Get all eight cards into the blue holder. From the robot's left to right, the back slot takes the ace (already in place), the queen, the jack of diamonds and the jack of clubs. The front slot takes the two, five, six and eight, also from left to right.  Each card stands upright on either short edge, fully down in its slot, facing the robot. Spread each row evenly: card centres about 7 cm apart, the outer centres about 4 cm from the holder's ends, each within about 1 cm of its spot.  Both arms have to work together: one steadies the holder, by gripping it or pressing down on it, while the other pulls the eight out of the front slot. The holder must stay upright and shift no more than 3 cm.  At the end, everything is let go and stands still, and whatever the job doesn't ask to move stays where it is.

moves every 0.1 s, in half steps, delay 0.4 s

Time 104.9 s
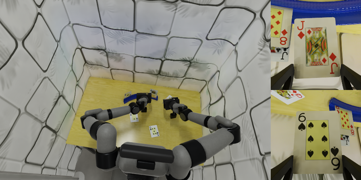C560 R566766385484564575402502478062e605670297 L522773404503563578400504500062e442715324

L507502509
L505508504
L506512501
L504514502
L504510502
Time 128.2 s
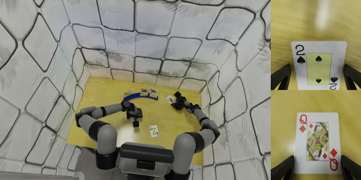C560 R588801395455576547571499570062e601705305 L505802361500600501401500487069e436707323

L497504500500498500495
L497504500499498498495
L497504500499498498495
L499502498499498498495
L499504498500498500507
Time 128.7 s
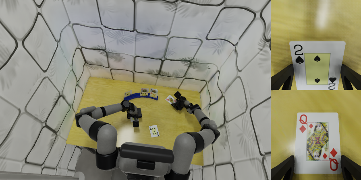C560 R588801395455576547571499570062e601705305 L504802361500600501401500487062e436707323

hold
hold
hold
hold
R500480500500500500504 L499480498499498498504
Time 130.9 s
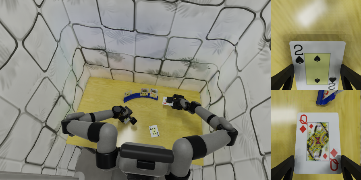C560 R576777385466584542509458590062e608681298 L485798357500600500439500421062e422702312

R467470500517472479500 L505508504
R464472503518472481500 L504502505
R458472505518470481500 L502498506502500499517
R456474501517470479500 L502498506502500499517
R454476503517470479500 L499480506499500498512
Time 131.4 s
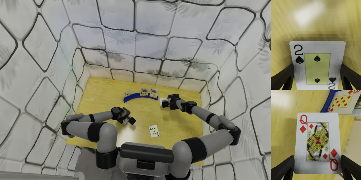C560 R569771383473585545477449583062e607674297 L483801356500600499441499419062e422703311

R452478504518472478500 L498460504498500497500
R451480505518472478500 L489448509489500486500
R447482503518470481500 L473444518482500476500
R448484505517470479500 L460450523480498475500
R448486505516470478500 L459462516479498476500
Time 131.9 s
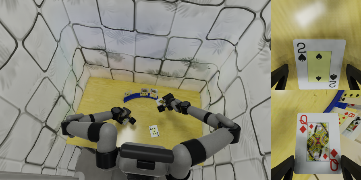C560 R560767382478584550447446566062e605670299 L484799356503600498441500419078e421701311

R444488506516470478500 L467470513478498474500
R445492504516472478500 L470474513476498473500
R444496503516472478500 L469482512476498473500
R443498501514472476500 L472490506476500473500
R441498505516472475500 L481496507475500471500
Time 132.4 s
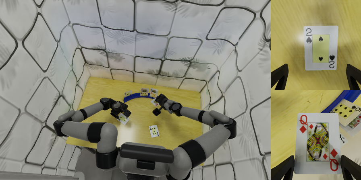C560 R549765382481580557423451542062e600668304 L480786362527594482441502420078e417695309

R441498505516472475500 L487500510474500470500
R439502507514472476500 L498518501485502481500
R441504508516474475500 L513536490495502494500
R441506512516474475500 L517524487
R438508508516474475500 L508508497
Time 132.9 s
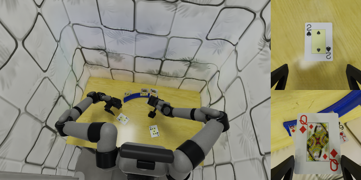C560 R535766382482575564407465515062e593668311 L472783366550579464442500419078e418699311

R437508511515474473500
R433512509515474473500
R458506507508484484500
R463508501506486485500
R466510506509484483500e480516513
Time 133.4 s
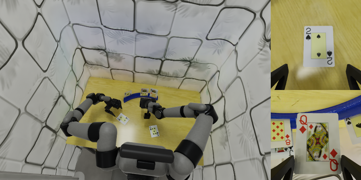C560 R522768384484570570401487491062e582670318 L474787365552576462441499419078e421705312

R458510505509484483500e477518513
R472510499503490490500
R486506508
R493502518
R496502521
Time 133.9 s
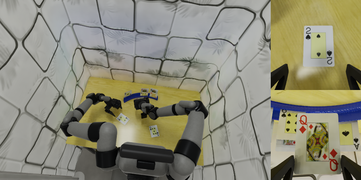C560 R512770386484565574403503476062e575672323 L474787365552576462441499419078e421705312

R489502511
R491504507
R491502505
R491506502
R492510499e506516501
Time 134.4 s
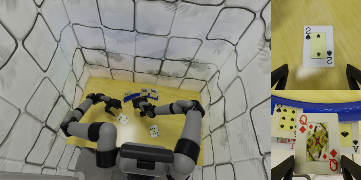C560 R511771389485565575403506475062e572673324 L474787365552576462441499419078e421705312

R492514496e507518502
R498512497
R503506500
R503502500
hold
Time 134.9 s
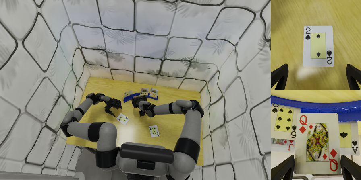C560 R509772390483565574404505474062e572675324 L474787364552576461441499419078e421705312

hold
R498502517 L507528492
R496506531500502500500 L512556486
R491502540 L521572481
R482502522 L521554481498498497500
R483506531497500502500 L517528492
R486508547497502502500 L510514503
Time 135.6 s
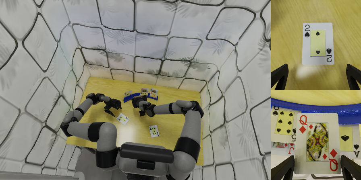C560 R512773394486565575403506476062e572677325 L473792364551578462441499419078e422707312

R484502535 L508506507
R485502517 L508508504
R487504515 L507512502
R495502519 L507510502
R502500519 L506508501
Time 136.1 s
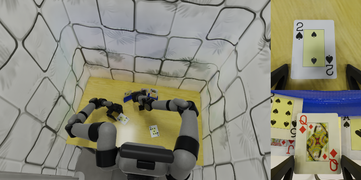C560 R510773405487564576403506478062e568680326 L476801361551576461441498419078e425713312

R499504511 L507506499
R497502510 L507506499
R491508505 L507506499
R491514502 L508506501
R492518496 L507506499
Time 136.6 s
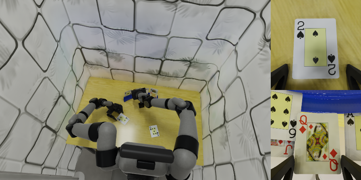C560 R511774409486565575403506477062e566683327 L476801361551577461440499420078e425713313

R489516496 L507506499
R490510497 L507506499
R490506500 L507506499
R491502505 L507506499
R492504503 L507506499
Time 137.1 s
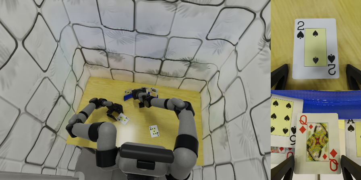C560 R511777409486565574403505478062e565684327 L476801361551577461440499420078e425713313

R493506501499498506500 L507506499
R492508499499498508500 L507506499
R493508498499500508500 L507506499
R496502501 L507506499
L507506499
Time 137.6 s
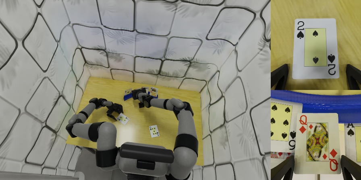C560 R510779410485566574403504477062e565686328 L476801361551577461440499420078e425713313

R498496504 L507506499
R500496503 L507506499
R500496503 L507506499
R498498501 L507506499
L507506499
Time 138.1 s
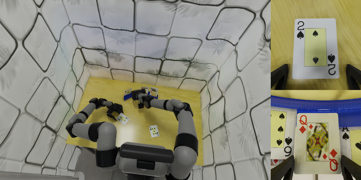C560 R509780409483566574403501477062e565688328 L476801361551577461440499420078e425713313

L507506499
L507506499
L507506499
L507506499
L507506499
L507506499
L507506499500498500495
L508506501500498500495
L507506499500498500495
L503506498498498501495
L503506498498498501495
L502504496500500500495
L499504496500500500495
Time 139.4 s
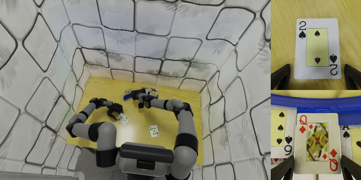C560 R510780409483565574403501477062e565688328 L477801362552577462441500419072e425713313

L499504496498500501495
L498504494497500500495
L498504494497500500495
L499504496498500501495
L499504496498500501495
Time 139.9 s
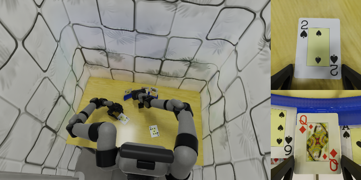C560 R510780409483565574403501477062e565688328 L477801362552577463442500419062e425714313

L499504496498500501507
L499504496
L498504494
L498504494
L498504494
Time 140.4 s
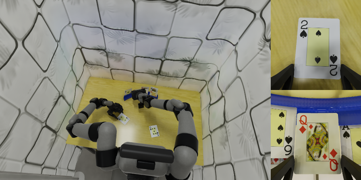C560 R510780409483565574403501477062e565687328 L477801362552577463442500419062e425714313

L499504496
L498504494
L498504494
L498504494
L498504494
L498504494
L499504496
L498504494
R498494491500504497500 L498504494
R496486485501506494500 L498504494
R496478485501506492500 L498504494
R501474492504506492500 L498504494
R505474496502506493500 L499504493
R506476498 L499504496
R508484507 L498504494
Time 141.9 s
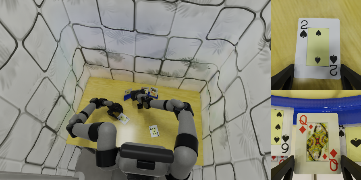C560 R507777407486565575402502479062e565685327 L477801362552577463442500419062e425714313

R510496510 L498504494
R506502505 L498504494
R506502508 L498504494
R502504509 L498504494
R502504506 L498504494
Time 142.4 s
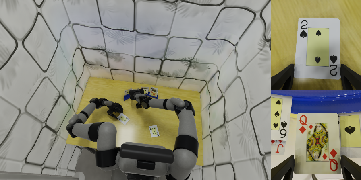C560 R507773406488565575402504480062e565682327 L477801362552577463442500419062e425714313

R499504498 L498504494
R498504497 L498504494
R498504497 L498504494
L498504494
L498504494
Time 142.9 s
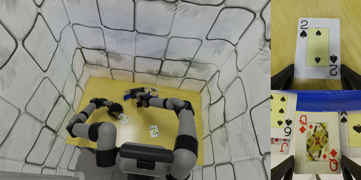C560 R508773409490564576402505482062e565683328 L477801362552577463442500419062e425714313

L498506494
L496504495
L498504494
L498504494
L498504494
L498504494
L498504494
L498504494
R501500507501498502500 L498504494
R499500516501496502500 L498504494
R501502517 L498504494
R497500515 L498504494
R499502511 L498504494
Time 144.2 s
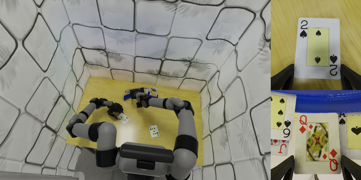C560 R508773409489565575402505482062e564683328 L477801362552577463442500419062e425714313

R502500509 L498504494
R504508505 L498504494
R503514500 L498504494
R499518498 L498504494
R496516498 L498504494
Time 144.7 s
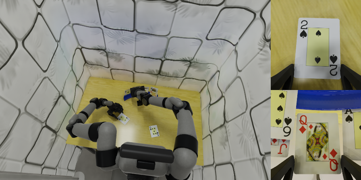C560 R509774413489565575402505481062e563684328 L477801362552577463442500419062e425714313

R496512501 L498504494
R494510502 L498504494
R497506502499498506500 L498504494
R497504500497498510500 L498504494
R504502495499500508500 L498504494
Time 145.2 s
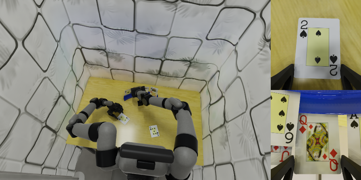C560 R510777413489565575402505481062e562687328 L477801362552577463442500419062e425714313

R509502493 L498504494
R509502493 L498504494
R504500492 L498504494
R505500491 L498504494
R508500491 L498504494
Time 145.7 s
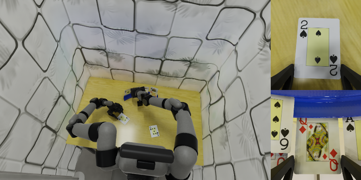C560 R509778413486565575402501480062e563688328 L477801362552577463442500419062e425714313

R508502494 L498504494
R507502499 L498504494
R508502501 L498504494
R508500501 L498504494
R506500501 L498504494
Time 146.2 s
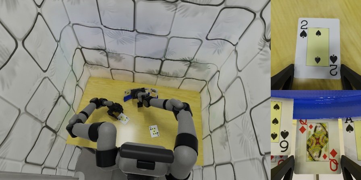C560 R508778411484565574402499479062e564688328 L477801362552577463442500419062e425714313

R507500499 L498504494
R506500501 L498504494
R508500501 L498504494
R506502501 L498504494
R506502501 L498504494
R504502499 L498504494
L498504494
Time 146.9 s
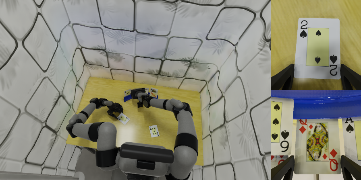C560 R509778411484565575402499479062e564688328 L477801362552577463442500419062e425714313

L498504494
L498504494
L499504496
L498504494
L498504494498500501514
L498504494
L499504496
L503504500500498500495
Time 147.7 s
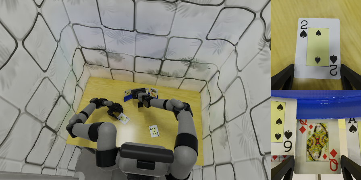C560 R510778411485564575402500480062e565688328 L477801362552577463442500419062e425714313

L504504499500498500495
L504504499
L500504497
L500504497
L500504497
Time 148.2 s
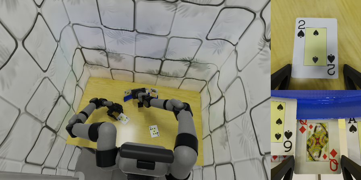C560 R510778411485564575402500480062e565688328 L477801362552577463442500419066e425714313

L500504497496500501500
L500504497492500503500
L500504497
L500504497
L499506496498500501495
L500506497498500501495
L501506494498500501495
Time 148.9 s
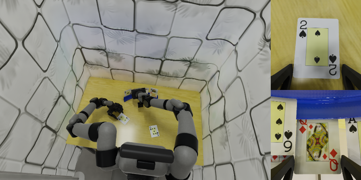C560 R510778411485564575402500480062e565688328 L477801362551577461441498419065e426714313

L498504494498500501495
L498506494497500502495
L498506494497500502495
L499504496498500501507
L498504494
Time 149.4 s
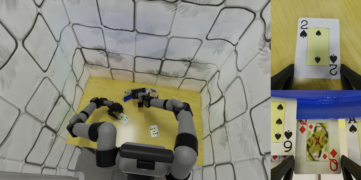C560 R510778411485564575402500480062e565688328 L477801363552577462442498419062e426714313

L498504494
L498504494
L498504494
L498504494
L498504494
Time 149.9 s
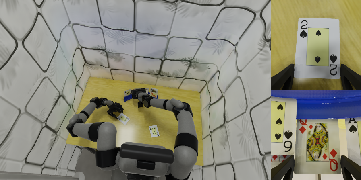C560 R510778411485564575402500480062e565688328 L477801363552577462442498419062e426714313

L498504494
L498504494
L498504494
L498504494
L498504494
L498504494
R500500500500500500514 L498504494498500501514
R500498500500500500505 L498504494
L499506496
L504506499498498501495
L503506500498498501495
L503506498
L499506496
L499506496
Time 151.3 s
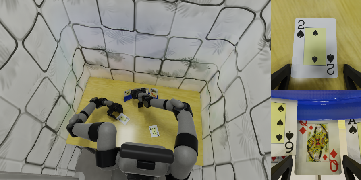C560 R510779411485565575402500480067e565688328 L477801362551577461441498419070e426714313

L501506494
R502492493 L499506496
R503486485 L499508496
R508470471 L499508496
R517458459 L499508496
R526466449493504498511 L499508496
R536480445484508495511 L501508494
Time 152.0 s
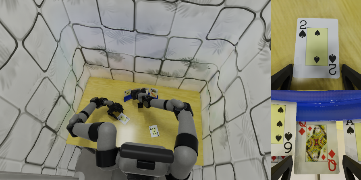C560 R509778408484565574402499480067e567685327 L477801362551577461441498419065e426714313

R536488442479508493507 L499508496
R535494437478504494500 L499508496
R536496439478504494500 L499508496
R539500439478506494500 L501508494
R538502438478504494500 L499508496
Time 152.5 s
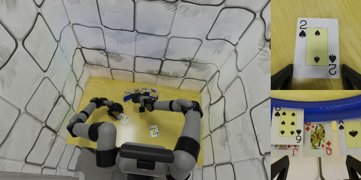C560 R514772394488573568401499484077e574676324 L477801362551577461441498419065e426714313

R535504435478502497500 L499508496
R537506436478502497500 L499508496
R535508437478500497500 L501508494
R534510436478498497500 L499508496
R534510436478498497500 L499508496
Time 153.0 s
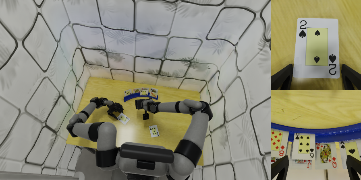C560 R523773375493587550401499487077e581667319 L477801362551577461441498419065e426714313

R532512437478498497500 L499508496
R531512438479496499500 L501508494
R529514437479496499500 L499508496
R531516436479496499500 L499508496
R529516437479494499500 L501508494
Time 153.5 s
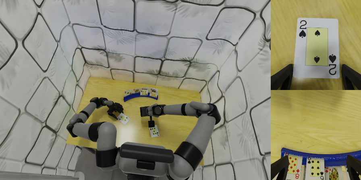C560 R532776359497595531401501487077e586663314 L477801362551577461441498419065e426714313

R529518437479494499500 L499508496
R526518442479494499500 L499508496
R520516451482496499500e520512490 L499508496
R516514462487496500500e521516491 L499508496
R517514467490498500500 L501508494
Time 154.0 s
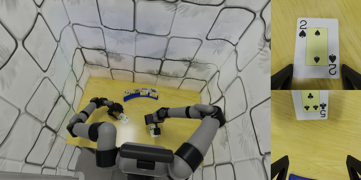C560 R540781343499599513402501483077e589663311 L477801362551577461441498419065e426714313

R514510472492496499500 L499508496
R510508477492496499500 L499508496
R506512485494498499500 L501508494
R501516494e512520499 L501508494
R499516496e512524499 L499508496
